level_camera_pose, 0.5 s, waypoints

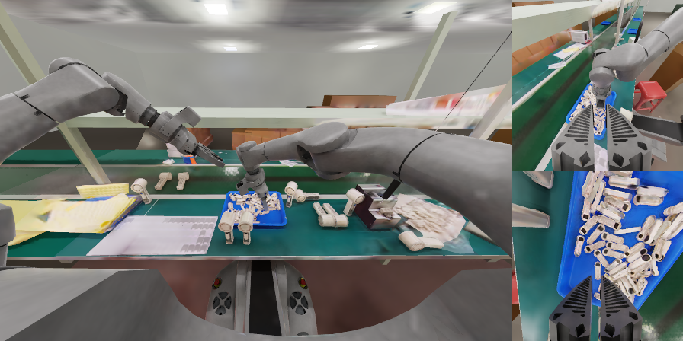R 49 548 563, 25 96 8, -29 0 96, 19. L -140 252 504, 65 71 27, 38 0 -92, 28. Base. Camera 601, 0 50 87, 100 0 0
R512637391525596508471500596019 L465563376565571527538500408028 B500500500

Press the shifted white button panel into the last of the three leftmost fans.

R513640388525597505471503596021 L465563376565571527538500408030
